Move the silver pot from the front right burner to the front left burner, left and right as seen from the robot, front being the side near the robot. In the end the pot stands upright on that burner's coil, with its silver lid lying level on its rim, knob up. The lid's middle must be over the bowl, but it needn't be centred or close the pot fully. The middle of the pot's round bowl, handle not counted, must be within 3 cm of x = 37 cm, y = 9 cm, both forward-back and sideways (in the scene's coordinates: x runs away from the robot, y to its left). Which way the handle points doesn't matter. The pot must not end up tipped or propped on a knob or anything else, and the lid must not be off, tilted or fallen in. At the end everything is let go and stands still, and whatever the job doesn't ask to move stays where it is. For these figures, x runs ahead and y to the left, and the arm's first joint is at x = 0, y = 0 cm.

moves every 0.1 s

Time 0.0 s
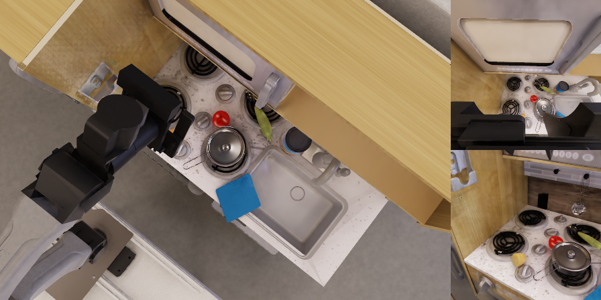C585 R477669282547564561580499440073

R504503499502503499500
R507506498505506497500
R513516493509511495491
R518527488512516495491
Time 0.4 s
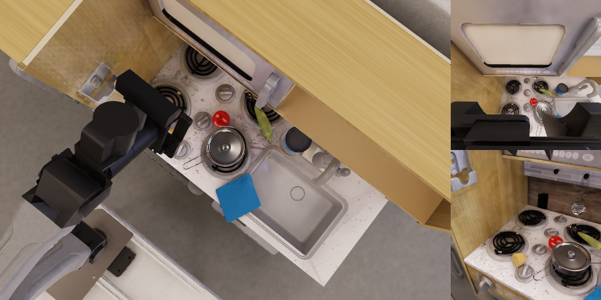C585 R479671281552558563577500437064

R525538482515522494487
R530540481519525493494
R527550478517525494485
R525556476515523495494
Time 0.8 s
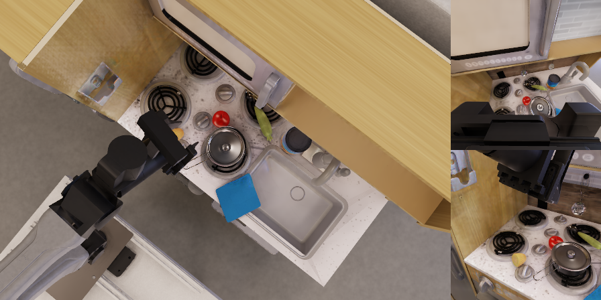C585 R484689273566549556562505422045

R514565476507519500492
R505572475500515505500
R497566479494510509500
R491563480491507511500
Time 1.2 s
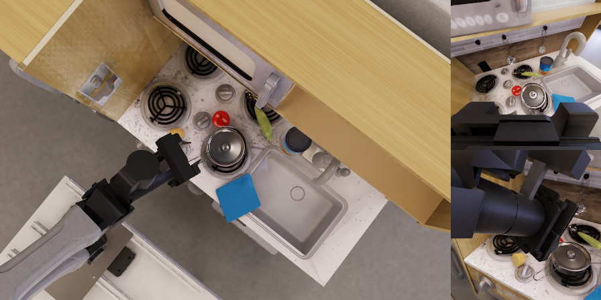C585 R484711266570555546551506414042

R491546484492505509500
R491534487494504507500
R494521490496503504500
R496515492497503503500
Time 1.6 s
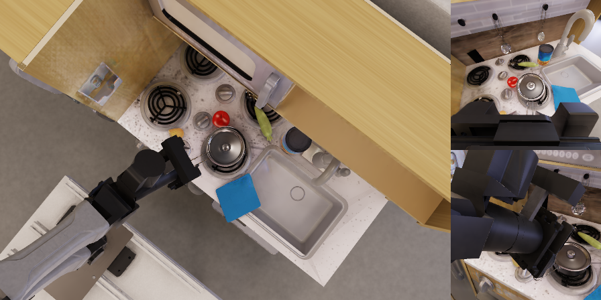C585 R483718263567561542550505413042

R496514492497503503500
R496514492497502503500
R496514492497502503500
R495513492497502503500
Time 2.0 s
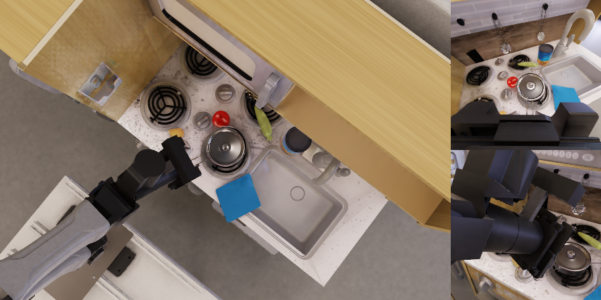C585 R483718263567561542550505413042

R495512493498502503500
R497508494498502502500
R498504497
R500501499
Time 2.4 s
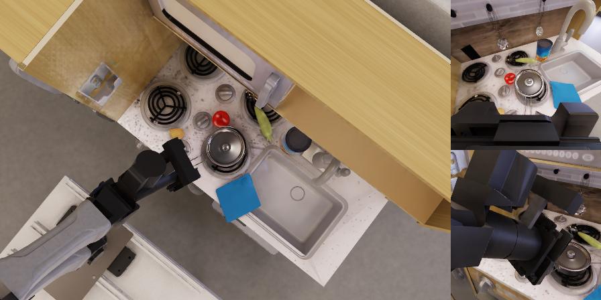C585 R482721262567563539548504412042

hold
hold
hold
R505508501497500503500
R510514503495501506500
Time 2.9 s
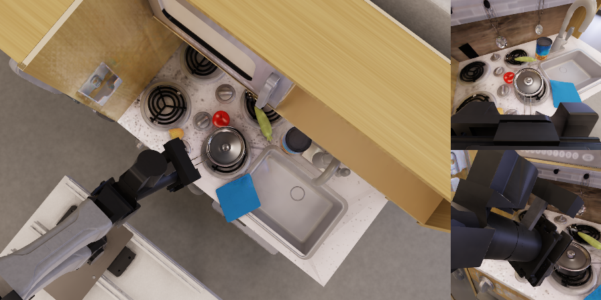C585 R482724261566566537547503412042

R517520507493502508500
R522516512494502507500
R520508514497501504500
R515504511499500502500
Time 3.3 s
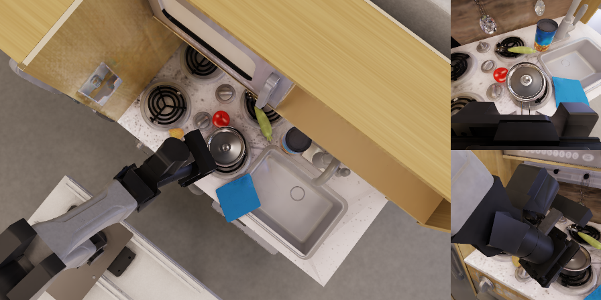C585 R486731262560574529545499410042

R509499507
R507496506
R506494506
R506493507
R506493507
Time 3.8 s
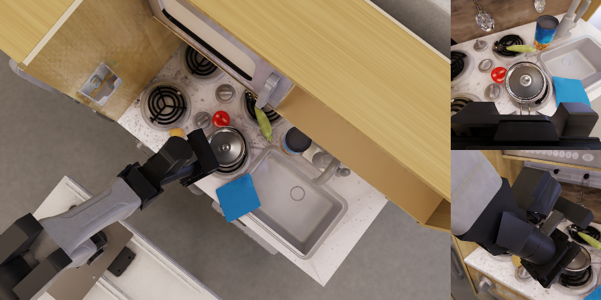C585 R487732262559575528544499410042

R506493507
R505494506
R503497504
R500499502
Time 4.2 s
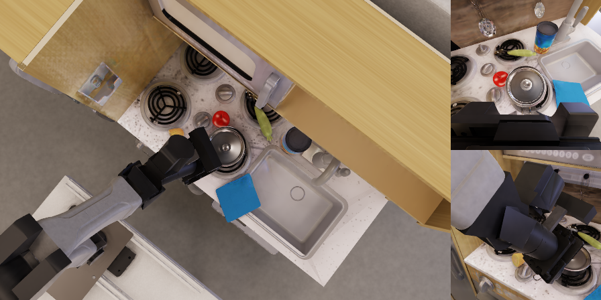C585 R488731264560574529544500410042

hold
hold
hold
hold
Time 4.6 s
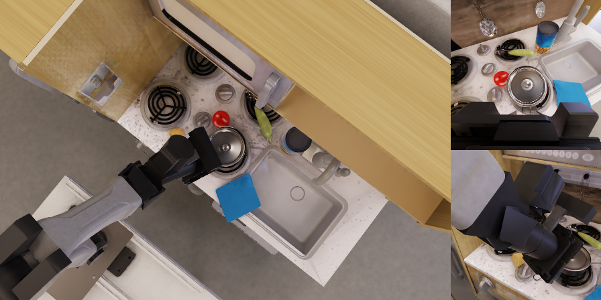C585 R488731264560574530545500410042

R500500500499500500460
R500500500499500500460
R500500500499500500471
R500501499499500500484
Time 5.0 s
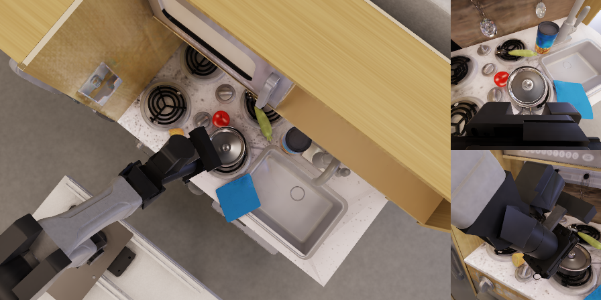C585 R488731264560574530545500411016

R500501499499500500484
R500501499499500500484
R500496499500501498490
R500490498501501497490
R499480497503501493490
R499469497504501490490
R498467497505501488490
R496472497504501489490
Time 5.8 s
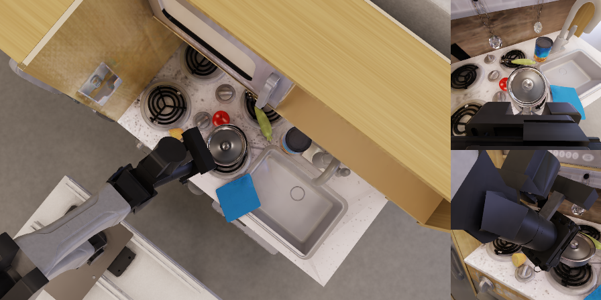C585 R489722265566567534545501411016

R495486495502501494490
R496496494500501497490
R497500494
R497501494
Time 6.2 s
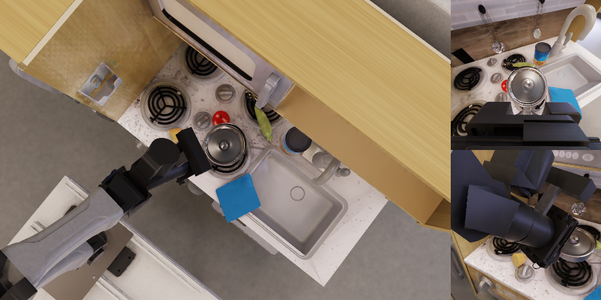C585 R488720264568565534545501411016

R498500495
R498500495
R499498497
R500497499
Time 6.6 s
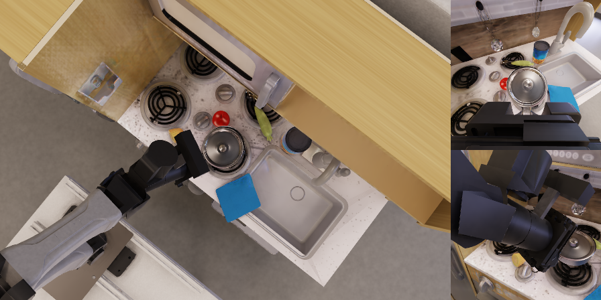C585 R487720263568565533544500410016

R501497501
R501499501
R500499502
R501499502
R501499502
R501499502
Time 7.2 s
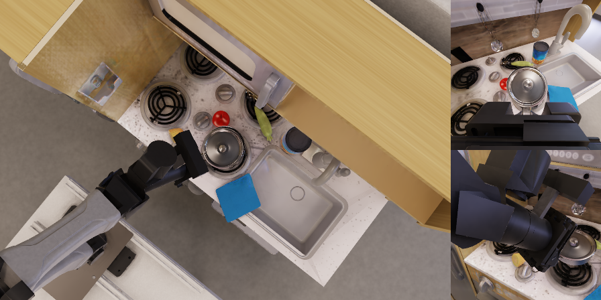C585 R487720263569565533544499410016

R501499501
hold
hold
hold
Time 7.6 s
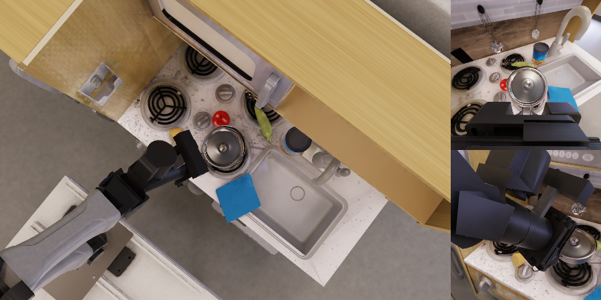C585 R487720263569564534544500410016

hold
R493500505500496500490
R487500509500492500490
R473500519500484500490
R463499527500477500490
R450499537501469501490
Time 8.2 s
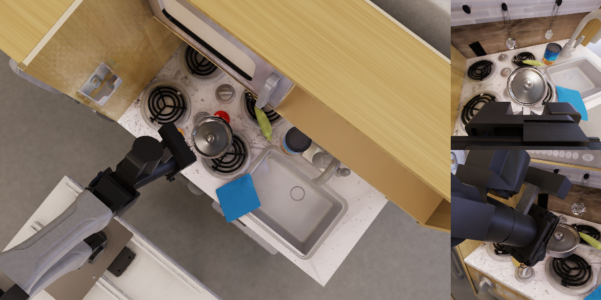C585 R479720269563564544558498418016

R442500542500464502490
R442502541500464502490
R445504537499466502490
R460513526497472503490
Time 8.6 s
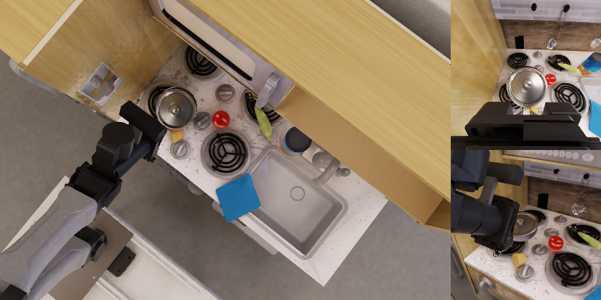C585 R462720281543564564583499444016

R472522519494478505490
R485527511492486506490
R492525508492491506490
R497513510495495504490
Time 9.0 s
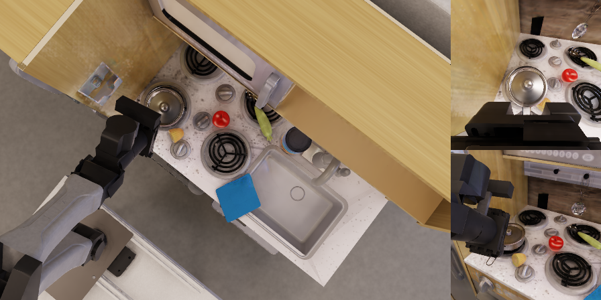C585 R457729282531573561590498456016

R500505513498497502490
R501500513
R501501511500498502490
R500500509
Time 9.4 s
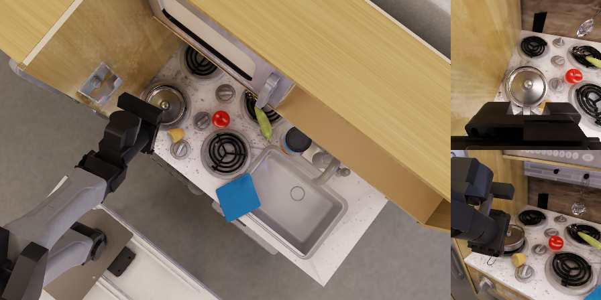C585 R457731283530574560590498457016

R500500507
R499500505
R499500505
R499500505
R499500505
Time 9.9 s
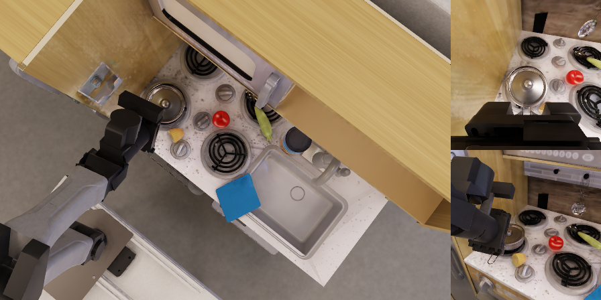C585 R457731284530574560590499457016

R499500504
hold
hold
R499501498
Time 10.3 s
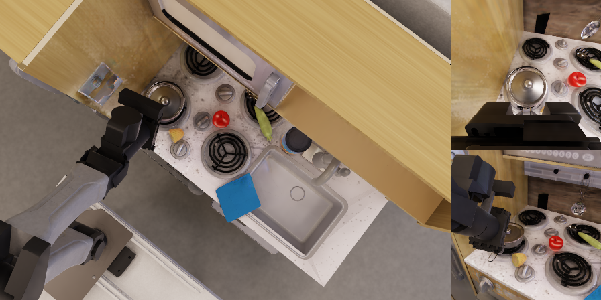C585 R457730285528574561591500458016

R500501498
hold
hold
hold
R500500500500500500516
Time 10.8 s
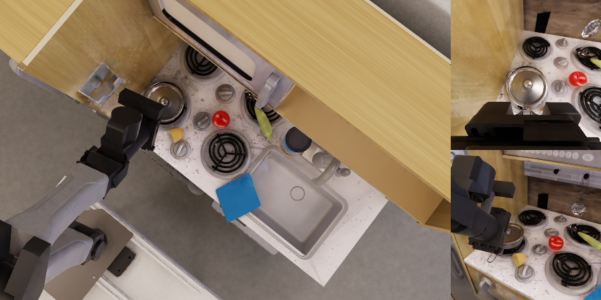C585 R457731285528575561591500458016

R500500500500500500516
R500500500500500500516
hold
R497495495502500499500
R495490490504500498500
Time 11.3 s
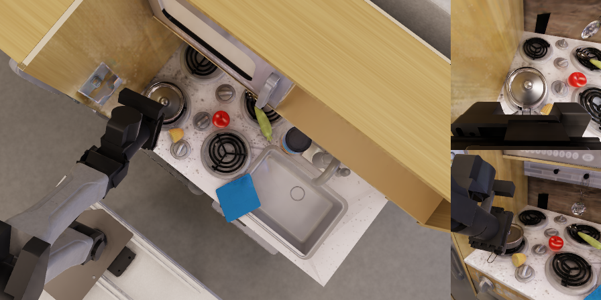C585 R457730285528574562591500458033

R491478480508500496500
R487470471510500495500
R486473469509500495500
R487479471507500496500
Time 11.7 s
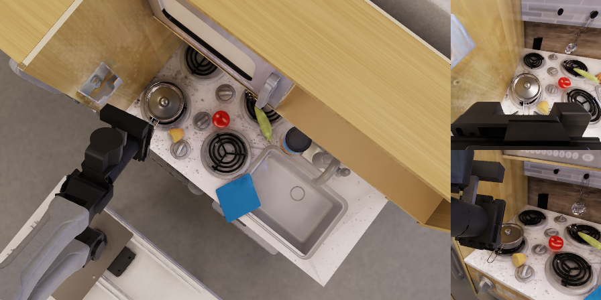C585 R455717281533560573591500458033

R490497477
R492510481496501502500
R494517485494501503500
R495517487494501503500
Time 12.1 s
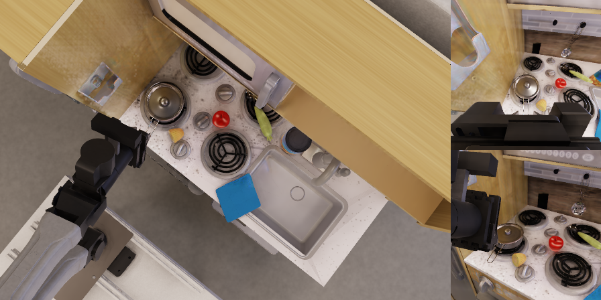C585 R454714278534558574591500459033

R496515489495501502500
R496514490496501502500
R497511492497501501500
R498506495
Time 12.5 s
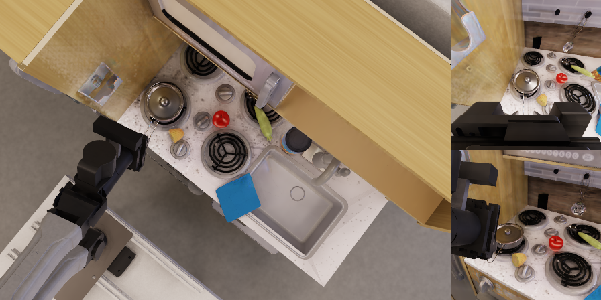C585 R452718275533562572591500459033

hold
R501498501
R501497502
R501498502
R501498501
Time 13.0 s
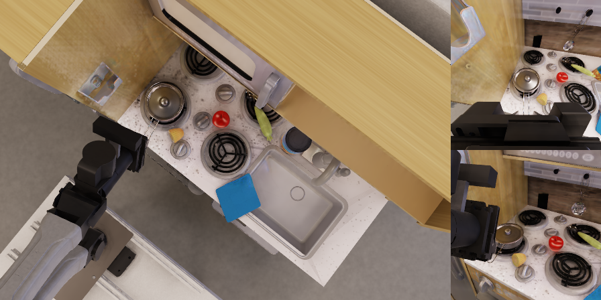C585 R452718275533562571591500459033

R501498501
R501498501
hold
hold
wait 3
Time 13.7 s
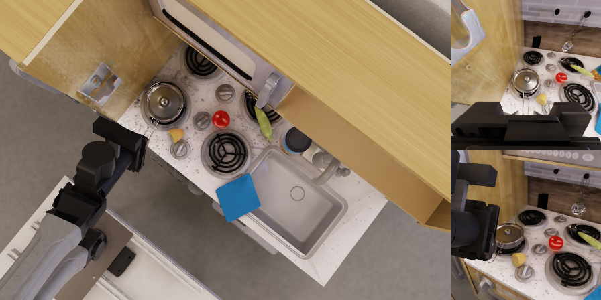C585 R452718275533561572591500458033

hold
hold
hold
hold
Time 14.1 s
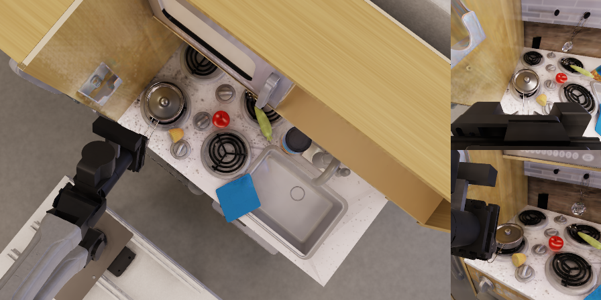C585 R452717275533561572591500458033

hold
hold
hold
hold
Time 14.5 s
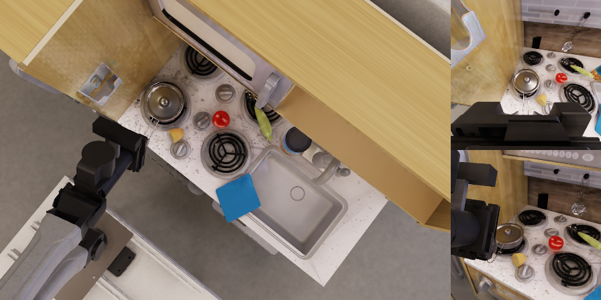C585 R452717275533561572591500458033

done
